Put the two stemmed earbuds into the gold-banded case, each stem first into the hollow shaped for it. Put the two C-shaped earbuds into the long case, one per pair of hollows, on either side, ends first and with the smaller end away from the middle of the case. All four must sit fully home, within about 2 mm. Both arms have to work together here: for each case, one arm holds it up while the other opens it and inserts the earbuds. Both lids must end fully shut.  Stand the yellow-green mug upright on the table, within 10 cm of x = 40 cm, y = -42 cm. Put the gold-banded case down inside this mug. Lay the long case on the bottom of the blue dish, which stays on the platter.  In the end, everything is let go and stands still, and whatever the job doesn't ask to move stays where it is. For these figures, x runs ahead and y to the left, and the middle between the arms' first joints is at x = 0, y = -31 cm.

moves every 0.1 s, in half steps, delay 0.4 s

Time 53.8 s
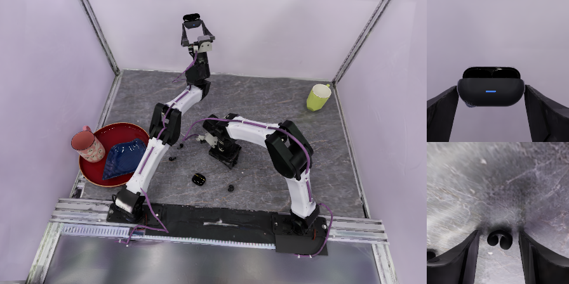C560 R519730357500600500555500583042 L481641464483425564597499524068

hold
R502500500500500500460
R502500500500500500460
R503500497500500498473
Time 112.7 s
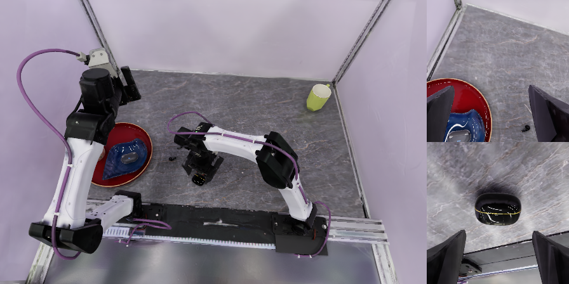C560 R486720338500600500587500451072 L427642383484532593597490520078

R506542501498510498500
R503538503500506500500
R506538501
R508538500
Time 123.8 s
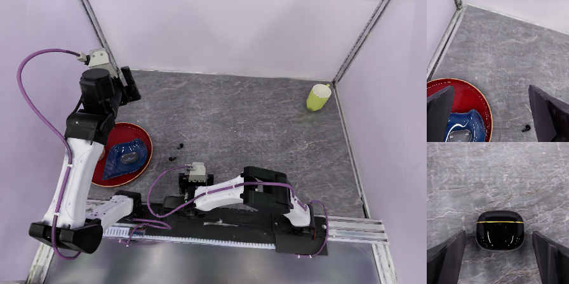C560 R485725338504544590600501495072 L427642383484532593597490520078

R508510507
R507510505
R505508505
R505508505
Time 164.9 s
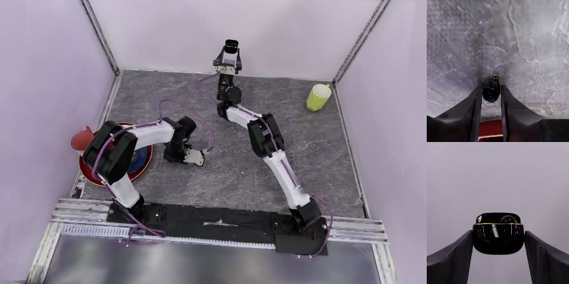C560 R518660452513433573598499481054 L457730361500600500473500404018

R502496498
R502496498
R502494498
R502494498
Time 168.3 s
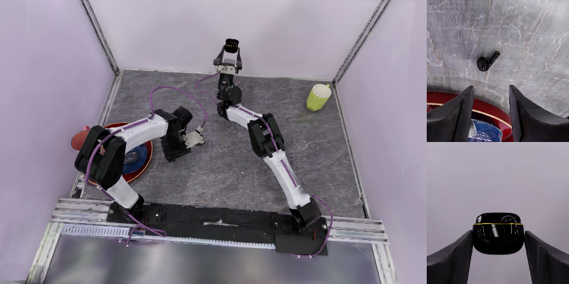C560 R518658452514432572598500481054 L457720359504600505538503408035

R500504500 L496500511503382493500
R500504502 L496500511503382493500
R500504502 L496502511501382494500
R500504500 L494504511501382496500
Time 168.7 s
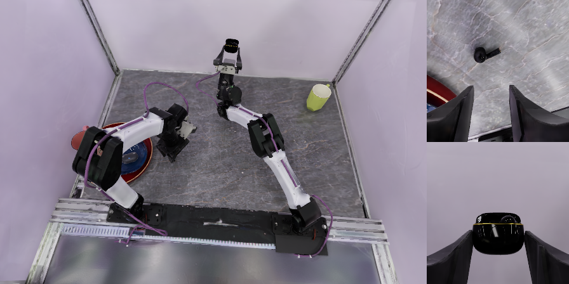C560 R518658452514432572598500481054 L457719358505600507580500440035

R498504500 L490506510499382496500
R500504500 L488508509495380497500
R500504502 L485512505493380497500
R500504502 L484516500489382498500
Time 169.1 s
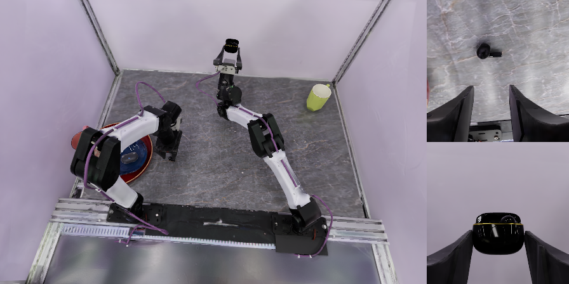C560 R518658452514432572598500481054 L457719359505599509599496490035

R500504500 L481520496488384501500
R498504500 L481520496486384501500
L476520495486390501500
L474522493486396501500
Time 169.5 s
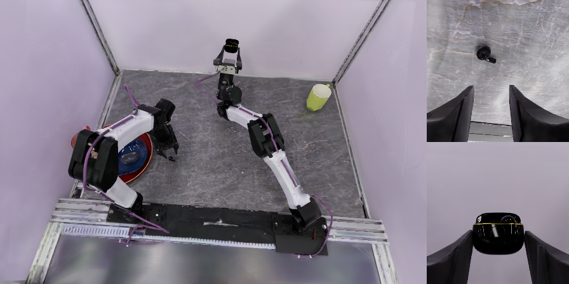C560 R518658452514432572598500481054 L457717362505599510593491536035

L474520491486410501500
L476520491486422503500
L477520489488442503500
L478520484489456505500
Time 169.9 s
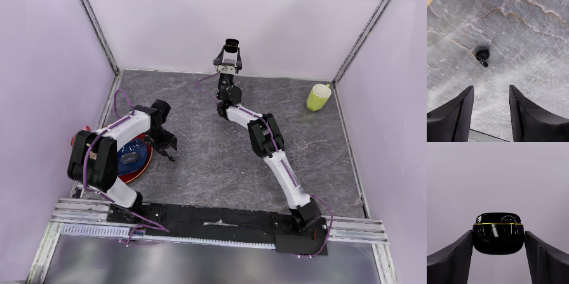C560 R518658452514432572598500481054 L457718364504600508557491582035

L480520482489472505500
L482518483491482506500
L484518483491488506500
L484518481491492506500
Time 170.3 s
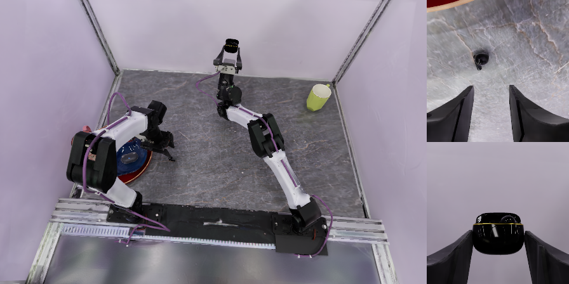C560 R518658452514432572598500481054 L455719365503600506526493596035

L482518482491494506500
L482518482491496506500
L484516483493496506500
L489512488495498505500
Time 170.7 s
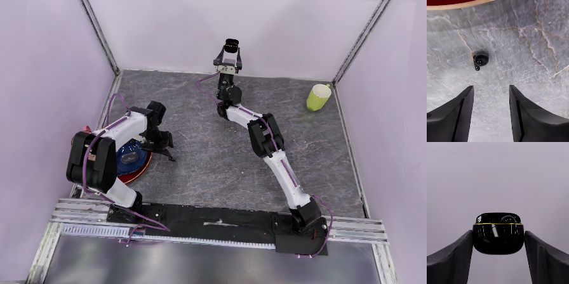C560 R518658452514432572598500481054 L455719365503600505519494598035

L494506493
L496502499
L496502501
L496502501
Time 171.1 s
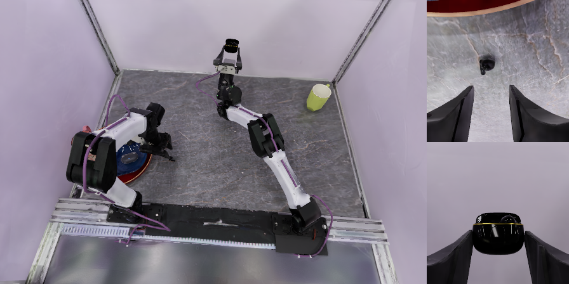C560 R518658452514432572598500481054 L453721363502600503517497599035

hold
hold
hold
hold
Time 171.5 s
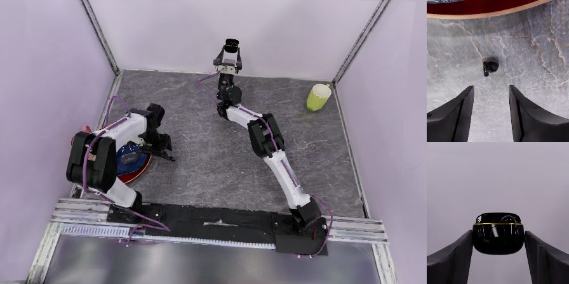C560 R518658452514432572598500481054 L453721363502600502516498599035

hold
L502516500500506500500
L504526499500512500500
L506532499500514500500
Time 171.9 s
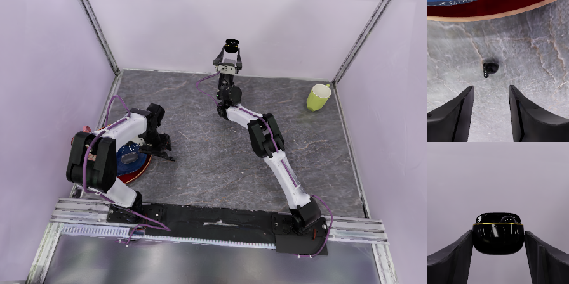C560 R518658452514432572598500481054 L453721363501600502516498599035

L507530505503512497500
L506522511505510497500
L507520513507508496500
L509514514505508497500
L509516512505506497500
L509516512505506497500
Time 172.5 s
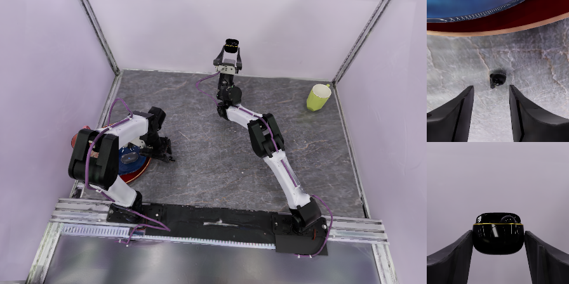C560 R518659452514432572598500481054 L452726361500600499519501598035

L508514510505506497500
L506512511505506497500
L506508511505506497500
L506504509505506497500
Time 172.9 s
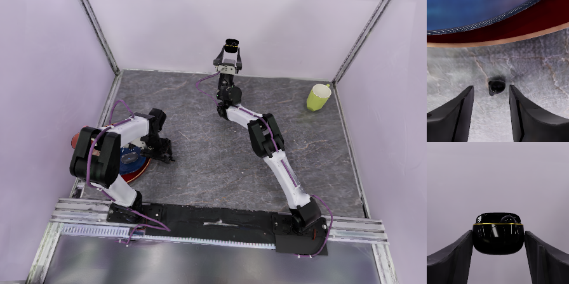C560 R518659452514432572598500481054 L452728361500600499520501598035

L506502509505506497500
L508502507503506497500
L506502509503504497500
L506502507503504497500
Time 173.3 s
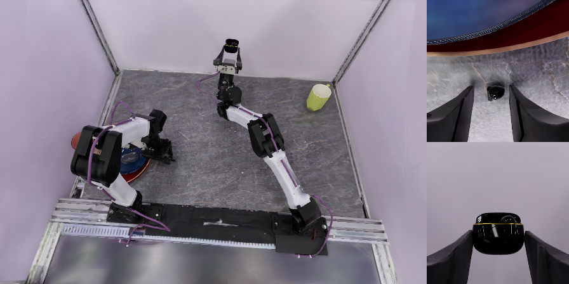C560 R518659452514432572598500481054 L452730362500600500520500598035

L506500507503504497500
L505500505
L504500501
L504500499
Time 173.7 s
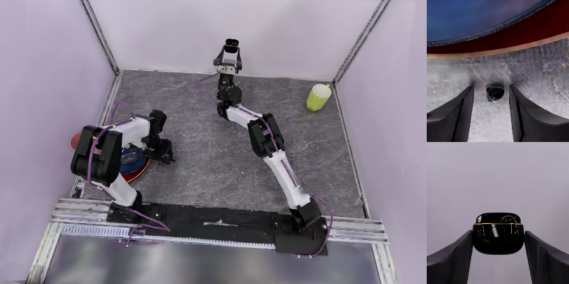C560 R518659452514432572598500481054 L452730362500600500520500598035

hold
hold
hold
hold
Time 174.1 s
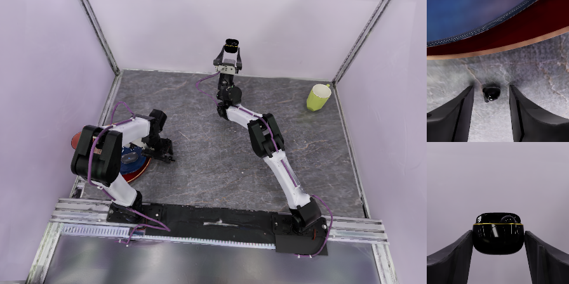C560 R518659452514432572598500481054 L453730363501600502522498598035

L500500500500500500464
L502500500500500500464
L500500500500500500478
L500500500500500500483
L500498500500500500483
L500500500500500500483
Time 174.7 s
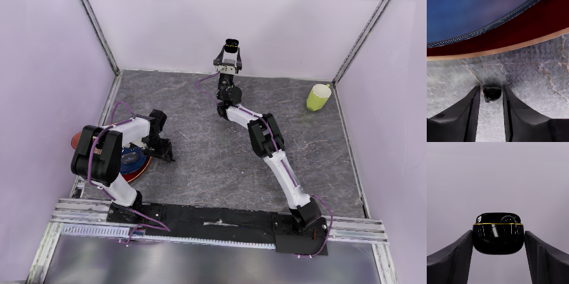C560 R518659452514432572598500481054 L453730362501600501522498598020

R480500492502494500490 L498486492496500501490
R461502482502490500490 L497472484492500502490
R439504473504482501490 L483450469488500509490
R418502463507476503490 L471426459483502516490
R394496447511470504490 L451386484497504525490
R382498438511466504490 L431360505512504534490
R379504434509464502490 L415338523524508544490
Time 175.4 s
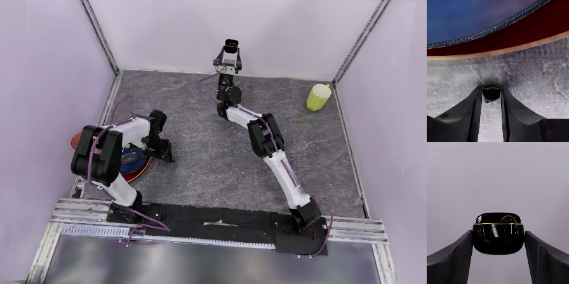C560 R517660452513433573598499482054 L452730361500600499522501598018

R383506432509464502490 L404330527532508550490
R379504424509464504490 L395326527537510555490
R377498414509464504490 L391326526537512557490
R377496408508464507490 L394320531544516560490
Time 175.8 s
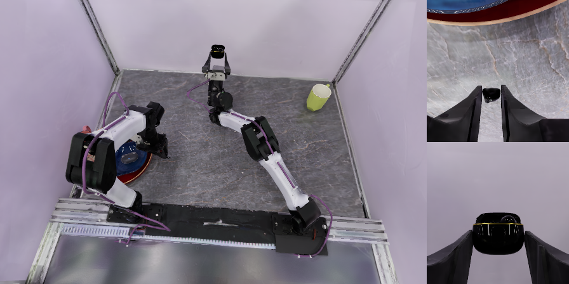C560 R502662446504433574600499494054 L449715361493600501523501597018

R381494405507466505490 L398312539549518563490
R388490402508468507490 L412308546551524565490
R392486399506472507490 L424304554553528566490
R405486402505478505490 L453312564549538565490
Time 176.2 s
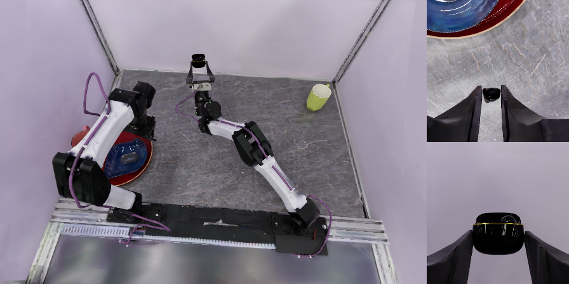C560 R483664435491433573599499511054 L438690368474594523529485594018

R413486404505482503490 L479318572545546566490
R423482410502490500490 L517338584538558563490
R433478419500496498490 L539356596532564563490
R450464431 L561392601525564560490
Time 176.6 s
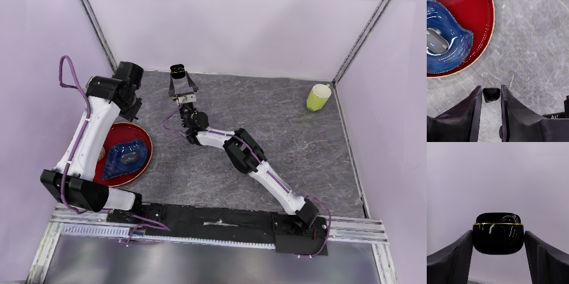C560 R464665421481432571597500526054 L428663376458576549546472584018

R462448441501502504490 L574412605523564556490
R484444465503504505490 L572440595522552546490
R503446485504506507490 L566454588524544534490
R512456497503506505490 L535490566519526520490
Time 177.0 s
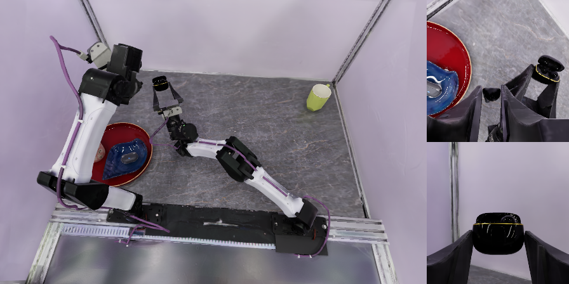C560 R450666406473433569594498535054 L432644386459556572576476561018

R513460501503506505490 L507530550511514512490
R513458501503504505490 L493544532504504507490
R512458499503504505490 L488528521505500503490
R512460499504504507490 L489488517514498499490
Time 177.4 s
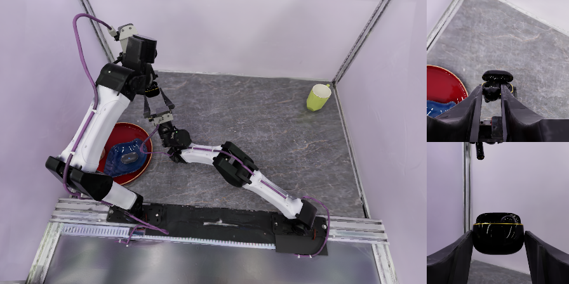C560 R444664399471434569593498536054 L442641399470546584593493537018

R510460500504502507490 L495472513518498496490
R510462498504502507490 L496466511518498496490
R506476499 L496462509517498494490
R504486499 L493464508515498495490
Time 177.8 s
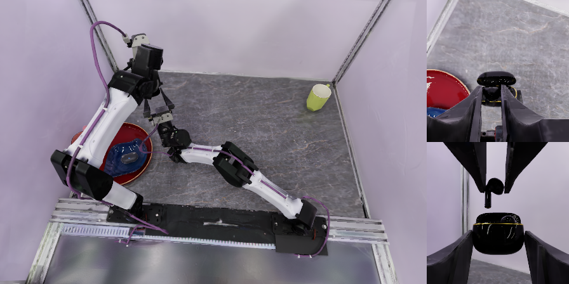C560 R445664400472434570594497535054 L443653402470549582594502533018

R504486499 L493464506515498495490
R503486497 L495468503513498495490
R503486497 L497474503511498495490
R502488498 L498486502506500499490
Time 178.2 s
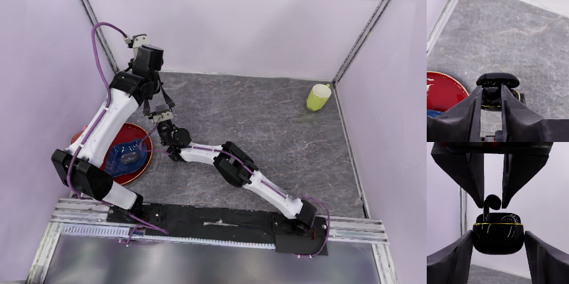C560 R445661400474433570594499534054 L443653403470548583595502533018

R502494500 L498498502
L498504502
R498506500 L500506500
R498506500 L500506500
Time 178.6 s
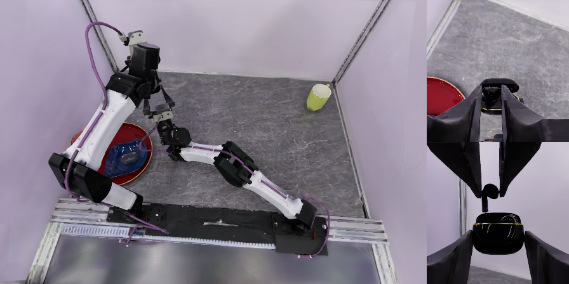C560 R446660400475433570594499534054 L442649403471544585594498533018

R498506500 L500506500
R498504500 L500506500
R498506500 L500506500
R498506500 L500506500
R498506500 L500506500
R498504500 L500506500
R498504500 L500506500
R498504500 L500504500
R498504500 L500506500
R498504500 L500504500
R498506500 L500504500
R498506500 L500504500
R498506500
R498506500
R498506500
R498506500
R498506500 L498504500498498502490
R500506500 L497504503497498505490
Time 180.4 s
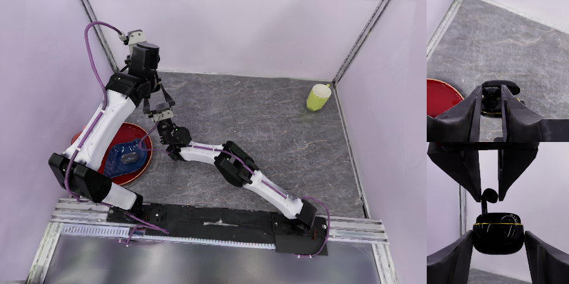C560 R446658399475432569594500534054 L442648404471543586594498533018

R500506500 L497506503
R498506500 L498506498499500504490
R498506500 L497502497
R500506500 L497502495502502502490
R500506500 L499498494
R498506500 L501492494508502498490
L501488496509504496490
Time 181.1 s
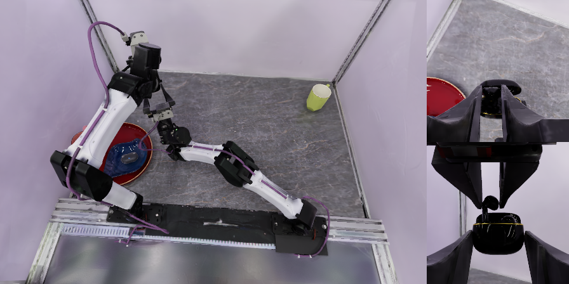C560 R446658399475432569594500534054 L442651404470545584595501533018

L503486495511504495490
L503486497509504496490
L502480500511502495490
L502478500509502496490
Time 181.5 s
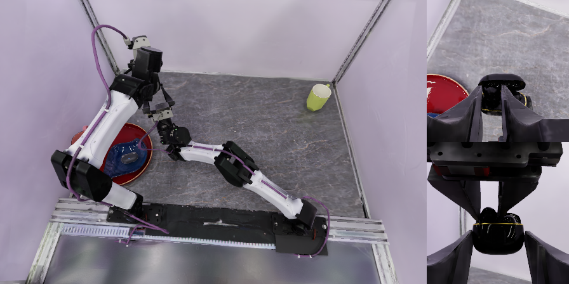C560 R446659400475433570594500533054 L442654403470546583595503532018

L502478500509502496490
L502478500509502496490
L502478500509502496490
L502478502509500496490
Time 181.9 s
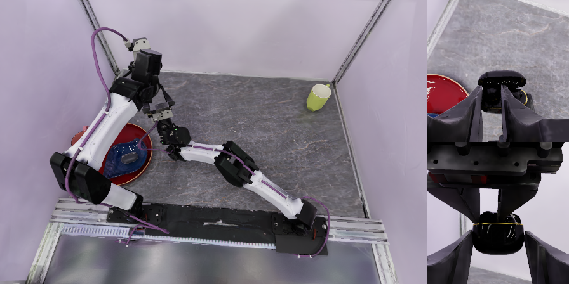C560 R446659400475433570594499533054 L442655403471546584595503531018

L500482502507500496490
R498504500 L500490502
R496506501 L500494502
R496506501 L500498500
R496506501
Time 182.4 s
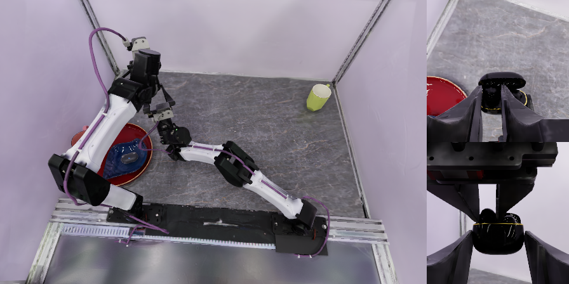C560 R446658399476432569594500533054 L442654403472545585595501530018

R496504501
R498504500
R498504500
R498504500
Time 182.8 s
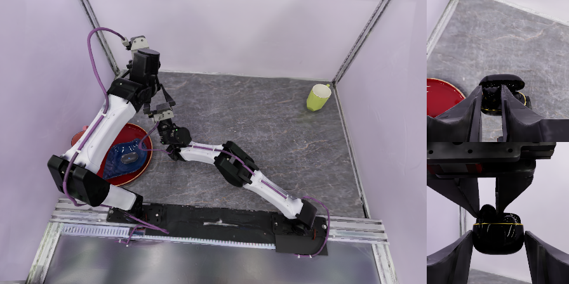C560 R446658399476432569594501533054 L442653403473543586595500530018

R498504500
R498504500
R498504500
R498504500
R498504500
hold
R498504500
R498504500
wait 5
L500502500
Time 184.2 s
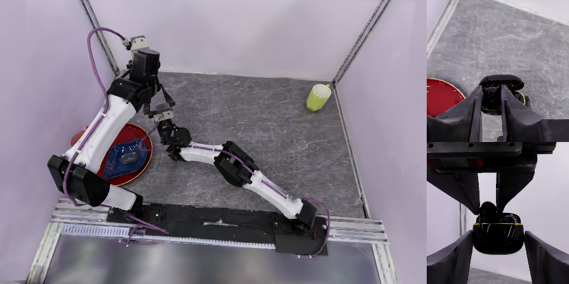C560 R446659399476432569594500533054 L442653403473543586595500530018

L500504500
L500506500
L500508502
L500510502
L500510502
L500510502
L500510502
L500510502
L500508502
L502504502
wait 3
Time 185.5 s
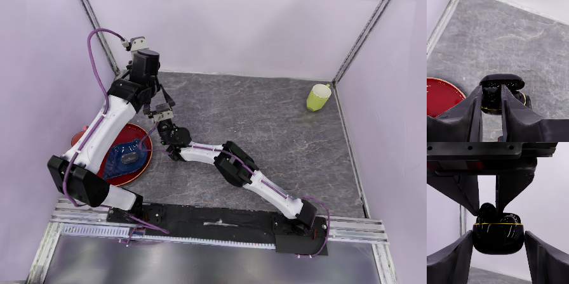C560 R446659399475432569594500534054 L442654403473543586595500530018

hold
L500502500500500500514
L500500500500500500506
L500500500500500500505
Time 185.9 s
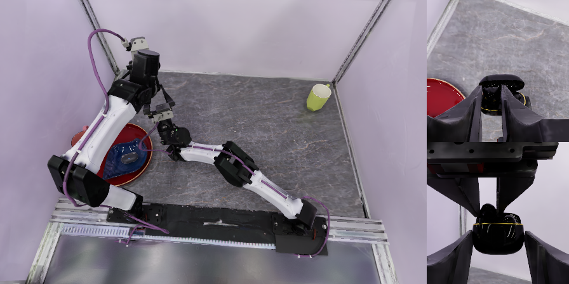C560 R446659399475432569594500534054 L442654403473543586595500530018

hold
hold
hold
hold
L498492502
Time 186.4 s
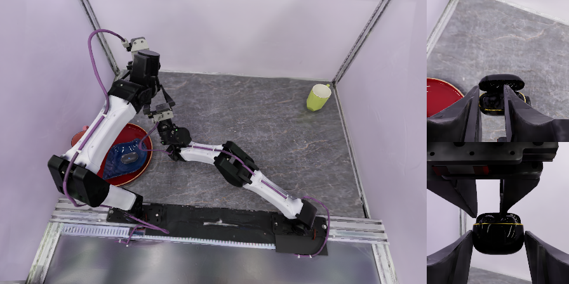C560 R446659399475432569594500534054 L442654403473543586595500530023

L499484506
L497470507
L498456509
R506510511503488503490 L501464494495500503500
R514524519504476507490 L504484479489500505500
R526526535504466507490 L541484474491518496500
R546506551502464510490 L579468477497534484500
R570464558503466514490 L599438495513556464500
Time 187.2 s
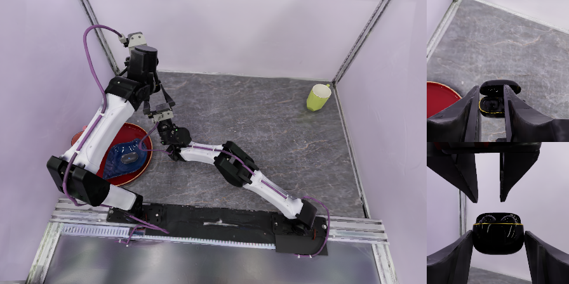C560 R446659399475433569594500534054 L442648404473541587595497531023

R584422555506468517490 L599418511525570445500
R592384545508472519490 L575414526536578439500
R594370535510472518490 L562410538545584437500
R590376525507476515490 L554436533550592446500
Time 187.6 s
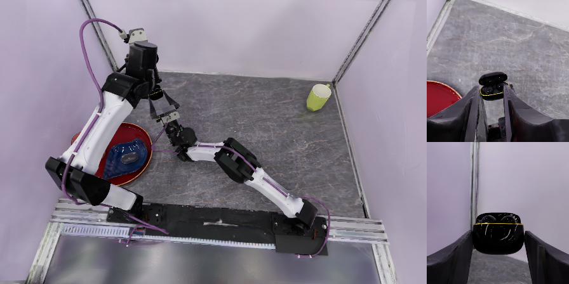C560 R447674405461439568589495546054 L447645402481543589597495523023

R587388522506478511490 L557452528553598453500
R577404516504484509490 L553482509550604466500
R568416512504490509490 L546494488550608477500
R546436504504494507490 L533528491536592486500
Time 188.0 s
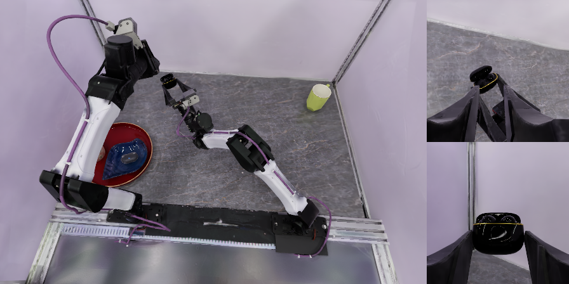C560 R460667415455438564583497556054 L452635405518529594595468492023

R526452498504496507490 L518564498519574492500
R514464497504498507490 L541556507507554496500
R512470497502498508490 L562534513503538497500
R514468499502500508490 L568508510503526497500
